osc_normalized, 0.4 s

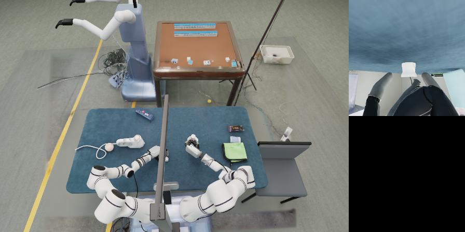R 446 -171 141, 91 -13 -40, 16 99 4, 14, tips -14 99 112, -31 114 141, -28 70 86, -43 79 73, -62 80 69. L 361 31 28, -39 -74 -55, 88 -48 2, 51, tips 21 88 126, 42 130 147, 33 79 77, 44 85 63, 57 82 49. Camera -139 -34 1310, 56 -1 -83, -4 -100 -1

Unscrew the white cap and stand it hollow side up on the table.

[0.002, 0.002, -0.109, 0.000, 0.000, 0.000, 0.99, 0.000, 0.000, 0.000, 0.000, 0.000, 0.000, 0.000, 0.000, 0.000, 0.000, 0.000, 0.000, 0.000, 0.000, 0.000, 0.041, 0.182, 0.228, 0.000, 0.003, -0.001, -0.17, 0.000, 0.000, 0.000, 0.000, 0.000, 0.000, 0.000, 0.000, 0.000, 0.000, 0.000, 0.000, 0.000, 0.000, 0.000]
